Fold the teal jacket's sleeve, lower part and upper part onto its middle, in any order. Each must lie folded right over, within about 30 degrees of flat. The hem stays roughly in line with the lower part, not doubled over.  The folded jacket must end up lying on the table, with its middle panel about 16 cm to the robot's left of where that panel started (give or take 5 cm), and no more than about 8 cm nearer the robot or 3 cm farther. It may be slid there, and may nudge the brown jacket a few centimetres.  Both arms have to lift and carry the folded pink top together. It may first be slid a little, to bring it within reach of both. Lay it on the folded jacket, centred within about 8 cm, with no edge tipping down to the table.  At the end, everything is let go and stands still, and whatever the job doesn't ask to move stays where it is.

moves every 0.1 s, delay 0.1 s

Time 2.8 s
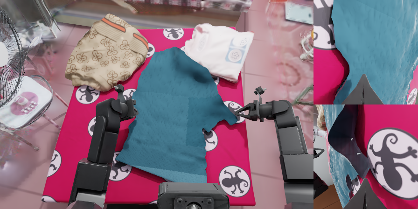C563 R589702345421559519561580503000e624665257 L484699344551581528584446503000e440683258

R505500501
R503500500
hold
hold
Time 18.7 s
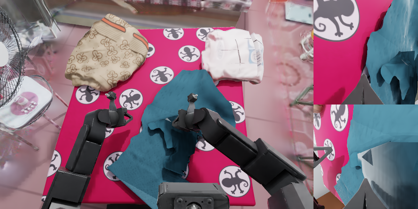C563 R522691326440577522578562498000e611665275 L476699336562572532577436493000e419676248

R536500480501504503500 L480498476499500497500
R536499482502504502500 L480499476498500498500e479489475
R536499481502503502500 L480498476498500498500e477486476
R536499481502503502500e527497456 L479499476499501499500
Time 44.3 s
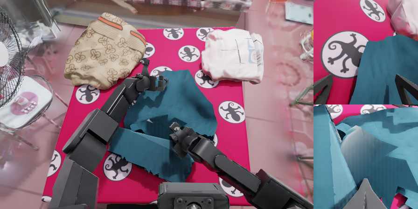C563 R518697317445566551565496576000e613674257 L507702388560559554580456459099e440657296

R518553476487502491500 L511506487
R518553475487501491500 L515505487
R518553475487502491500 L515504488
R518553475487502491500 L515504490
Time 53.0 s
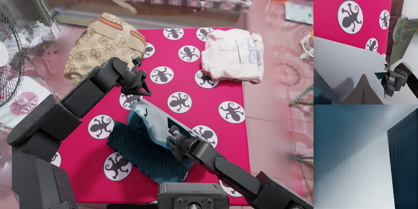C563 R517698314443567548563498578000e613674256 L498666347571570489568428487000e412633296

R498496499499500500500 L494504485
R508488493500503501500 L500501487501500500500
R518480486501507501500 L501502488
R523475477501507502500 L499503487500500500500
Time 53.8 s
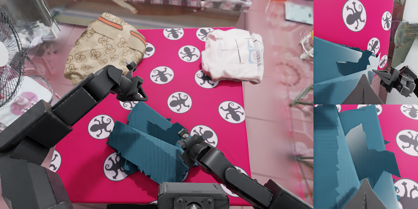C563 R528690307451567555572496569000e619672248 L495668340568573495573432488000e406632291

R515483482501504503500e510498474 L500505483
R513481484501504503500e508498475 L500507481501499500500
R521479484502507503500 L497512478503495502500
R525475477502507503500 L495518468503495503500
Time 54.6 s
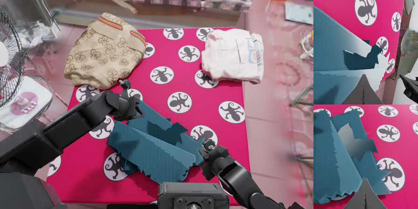C563 R545679298460565565583496556000e630665232 L492677328563577511577437492000e400638280

R529480505502508502500 L500523473502496502500
R523483516503507503500e508491493 L503520478503496502500
R524484524504508502500e505494497 L503522479502495502500
R523489529503509501500 L505521480501497501500
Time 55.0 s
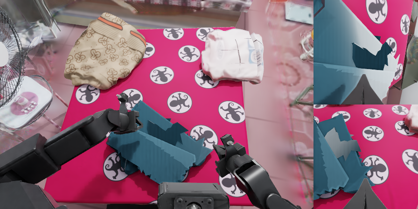C563 R556673303465562570588497547000e636660230 L490685322559578521581441496000e398643274

R521494533502509500500 L506520482501497501500
R520493538503509501500 L506519485501497501500e506519488
R512495524502506501500 L507513485
R512497523502506501500 L509506488
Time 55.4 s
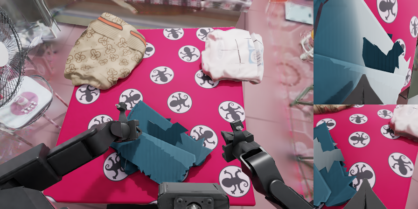C563 R563671314472561574592495539000e636659234 L490693317555580525583444499000e399646270

R512496529502507503500 L506499496
R516494538503509503500e487513513 L505499497
R509495525502506502500e488512507 L505499498
R508497524501507502500 L505499497
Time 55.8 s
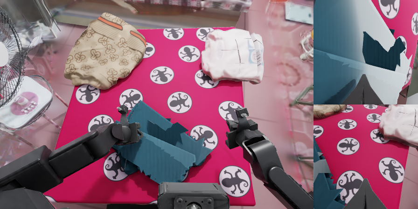C563 R568670324478559578595495531000e634661238 L490693317555580525582443498000e399648269

R511496530502507502500 L505499497
R514494538503509503500 L503500498
R510497524501507502500
R507498523501506503500
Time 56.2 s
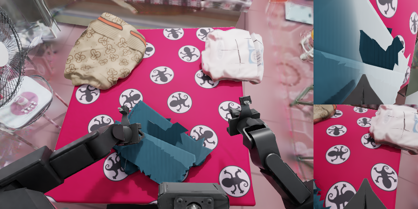C563 R573670335485557580597495522000e631663244 L491692316556579525582442498000e400648269

R510497529502507503500
R514495538503509503500
R509496524502506502500
R509498523501506502500
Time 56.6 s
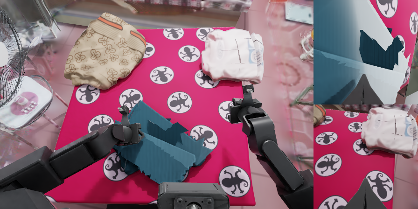C563 R577669346490556583599496514000e628664250 L491692316556579525582442498000e400648269

R511498529502507503500
R513495537503509503500
R509497523501506502500
R507498519501506502500
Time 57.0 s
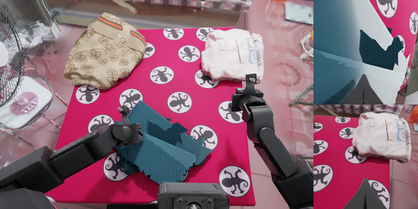C563 R581668356497554584600496506000e625665256 L491692316556579525582442498000e400648269

R507498520502506502500e485508511
R505497522502506503500
R505498518501506504500
R505498513501504502500
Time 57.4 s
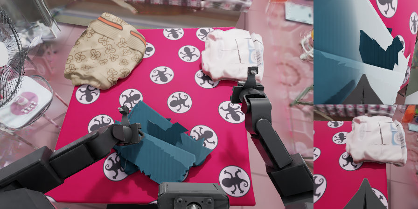C563 R584668363502553585600497499000e622666260 L491692316556579525582442498000e400648269

R504497511502504502500
R502498510502505502500
R500498509501504503500
R499498509501503503500
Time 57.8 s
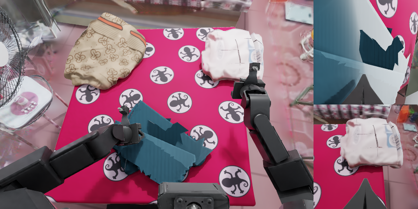C563 R586668366507552585600497494000e620666263 L491692316556579525582442498000e400648269

R501498508501504502500
R500498508502505502500
R498498507501503502500
R496500504
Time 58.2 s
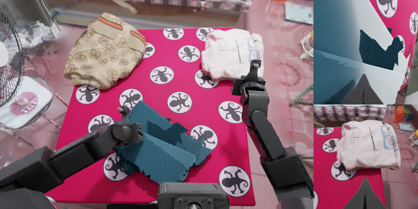C563 R588667369511551585599498489000e618666265 L491692316556579525582442498000e400648269

R497499502
R496500500
R496500500
R496499500
R496500500
R497500500
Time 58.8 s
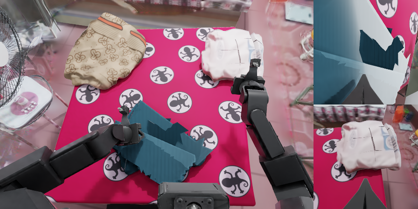C563 R587667369511551585599498489000e618666266 L491692316556579525582442498000e400648269

hold
hold
hold
hold
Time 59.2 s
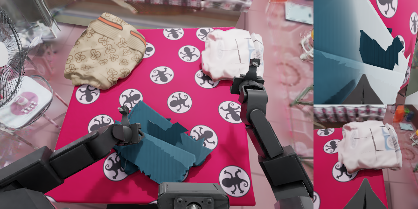C563 R587667370511551586599499488000e617666267 L491692316556579525582442498000e401649270

hold
R503505514 L508503507
R506509528501500500500 L516506514
R510512534500502501500 L521506517
R512512534 L514506515
R511514535500502500500 L507509512
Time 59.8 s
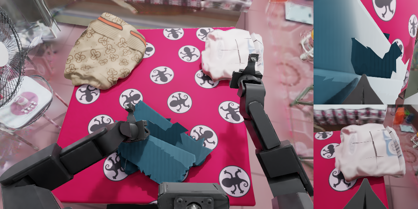C563 R589670381510549587599499488000e614665272 L498695321557578525581442499000e405653273

R511514533 L504512509
R510515533 L500515504
R510514534500501500500 L496517499
R510513534 L490523495
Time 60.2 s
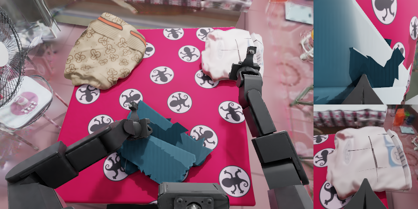C563 R592674394511546588599499488000e610662280 L500698324558577527580440496000e407654274

R508515532499502500500 L487529490497499503500
R508515534 L484535487496499504500
R506515533 L481539487495498504500
R507514533499502500500 L476540490493497505500
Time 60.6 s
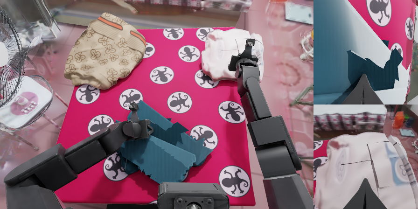C563 R595678408512545589599500486000e605656290 L500699324562573530578438491000e406654272

R508515534 L471541493491497507500
R505515523497502500500 L470541494490496508500
R505513518497502500500 L459541499491495508500e491498488
R504512518500501499500 L449542504491495509500e487495486
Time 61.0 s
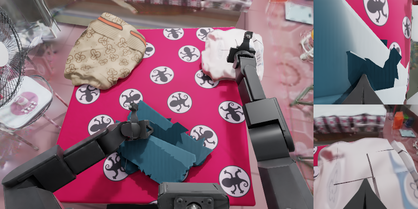C563 R596680419513543589599501485000e598648300 L500699324566570527575435488000e405654271

R505521507496502499500 L436542508492492510500
R503517499495501499500 L437543508492491512500
R504521492496500499500 L431543508491490513500
R505527488495500499500 L430543507490492511500
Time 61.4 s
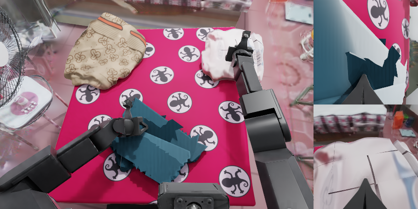C563 R597684421514545588599501484000e595643304 L494698328567569527574434486000e402652268

R503523490495500499500 L433543505490491512500
R503518491496500499500 L442543503491489513500
R504525488495500499500 L440542504491491512500
R504524489495500499500 L442542502491491511500
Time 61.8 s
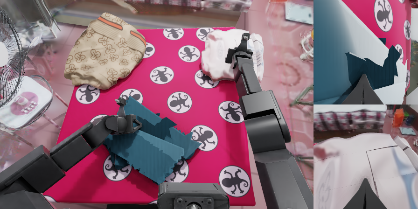C563 R597686420514546588599501484000e595644304 L488699330567569526573434485000e399649267

R504525488495500499500 L441542503490490512500
R505533485493501499500 L435542505490490512500
R505533485493501499500 L438542503490491512500
R504532485493500500500 L441542502491490513500
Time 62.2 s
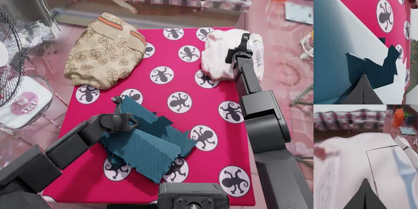C563 R597686420514546588599501483000e595644304 L482698332567569527574434486000e397647266

R505539481492501500500 L436542503491490512500
R506539481492501499500 L440541501490491511500
R505538482493500499500 L442542500490489512500
R501539482492500500500 L440542501490490512500
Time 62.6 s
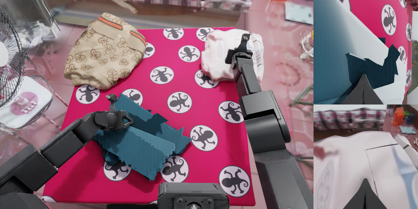C563 R597687420514547587599501483000e595644304 L478698334567569527574434486000e396645266

R498541481492499500500 L434541502490491511500
R498540482492499500500 L435541502490490512500e491493488
R499540482492499500500 L441542499490489512500e493496489
R491541479492498500500 L449542494490490510500
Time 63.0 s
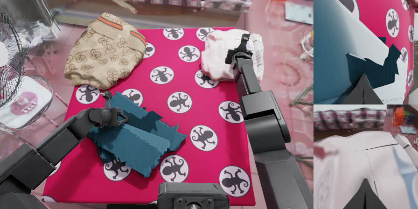C563 R597687420514547587599501484000e595645304 L472698337566570527575436486000e395644265

R483542477491497501500 L452542490490492509500
R473542471492495501500 L453541490490492509500
R467542467492493500500 L454541489489491510500
R462541463492492500500 L457542488489491510500
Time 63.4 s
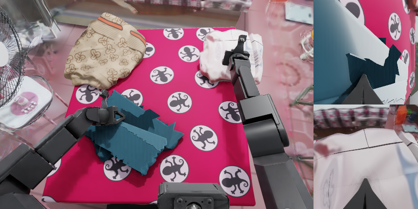C563 R590687417510548587599503487000e595650300 L470698339565570529575436486000e394644265

R460540462491492499500e496537472 L459541488489492509500
R469539468492493499500e495529477 L459541487490492509500
R468537469493494502500 L459541487490492509500
R463533468493493501500 L459541487489492509500
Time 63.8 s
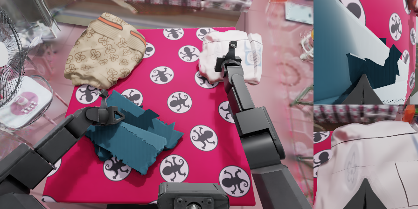C563 R580690410505551586600501494000e595658293 L470699339565570529576436487000e394644265

R467529472494494500500 L459541487489492509500
R466522474495494500500 L459541487489492509500
R461518473495493500500 L459541487489492509500
R463519475496492500500 L459541487489492509500
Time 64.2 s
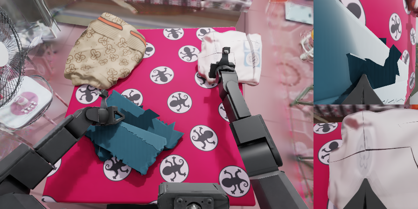C563 R572693402501554584600501498000e594663289 L470699339565570529576436487000e394644265

R462516478497492500500 L459541487489492509500
R468514479497494500500 L459541487489492509500
R467514479497494500500 L459541487490492509500
R470514483497494500500 L459541487490492509500
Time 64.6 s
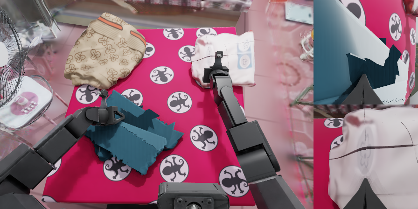C563 R565693398497555584600501502000e593666286 L470698339565570529575436487000e394644265

R473514484497494500500 L459541487489492509500
R479513485497495499500 L459541487489492510500
R480513485497496499500 L459541487489492509500
R481512486498496500500 L459541487489492509500
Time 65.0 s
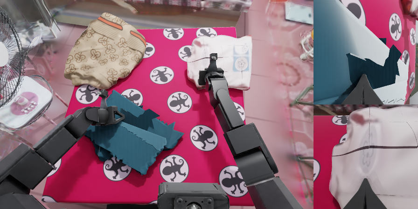C563 R560694396495556583600501505000e592668285 L469698339565570529575436487000e394644265

R480513486498496500500 L459541487489492509500
R483512488498496500500 L460541487489492509500
R483511488498496500500 L460541487489492509500
R484510488498496500500 L459541487490492510500
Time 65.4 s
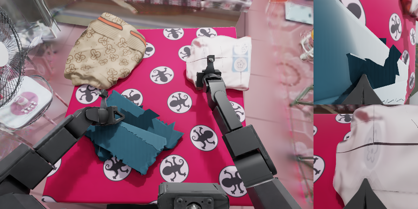C563 R557695394493556583600502507000e591669284 L469698339565570529575436487000e394644265

R485508489498497500500 L459541487490492510500
R488506492499497500500 L460541487489493509500
R489506493499497499500 L460541487489493509500
R490506493 L459541487490492510500
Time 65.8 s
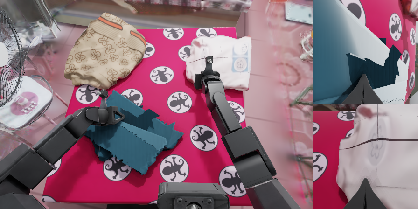C563 R556695393492557582600502508000e591669283 L469698339565570529575436487000e394644265

R490506494 L460541487490492510500
R490506494 L460541487489493509500
R492506494 L460541486489493509500
R494505495 L460541487490492510500
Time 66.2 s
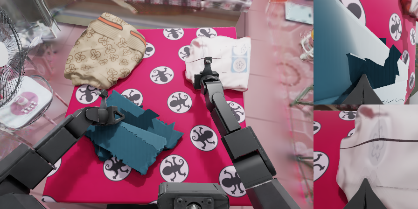C563 R554695392492557582600501509000e591669283 L469698339565570529575436487000e394644265

R496505497 L460541487490492510500
R498504498 L460541487489492510500
R499504498 L460541486489493509500
R499503498 L460541487490493509500
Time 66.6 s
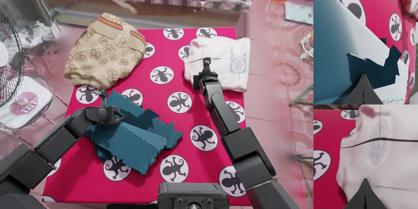C563 R553696392491557582599501510000e591670283 L469698339565570529576436487000e394644265

R499503498 L460541487490493509500
R499503499 L460541487489492510500
R499503499 L460541487489492510500
R500502499 L460541487490493509500
